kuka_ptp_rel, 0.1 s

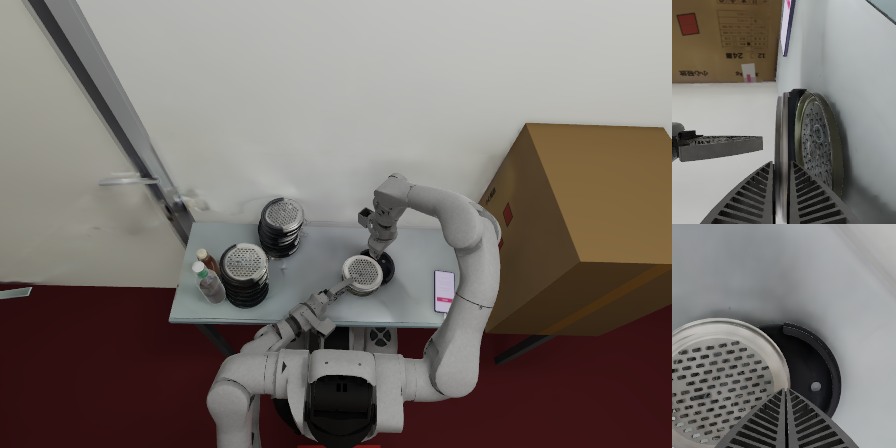R joints 46 -15 -144 -92 129 -57 6, 473 -126 83, 0 0 -100, 73 -68 0, 0. L joints 126 1 -4 -131 88 -49 -7, 375 -33 60, 69 -71 -16, -10 12 -99, 12. Camera -152 25 1295, 53 0 -85, 4 -100 3

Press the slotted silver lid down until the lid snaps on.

L: PTP_REL {A1 0.02, A2 0.07, A3 -0.06, A4 -0.01, A5 -0.08, A6 0.02, A7 0.02}
L: GRIP(0.0)
